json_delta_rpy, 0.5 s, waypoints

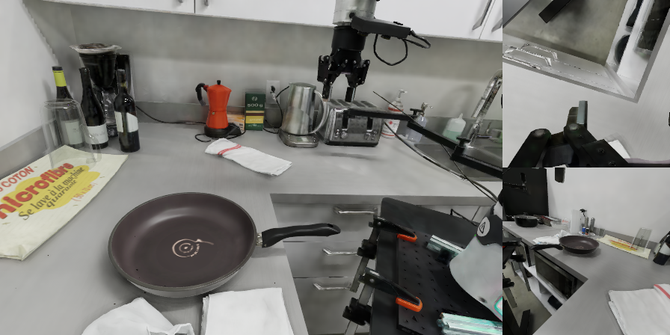R 367 -203 326, -5 10 -99, 67 75 4, 68. Camera 279 519 470, 35 -82 -45, -90 -43 8

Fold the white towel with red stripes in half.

{"arm": {"position": {"x": 81.6, "y": -73.8, "z": -82.5}, "rotation": {"roll": -2.7, "pitch": -0.5, "yaw": -30.5}, "grip": 0.68}}
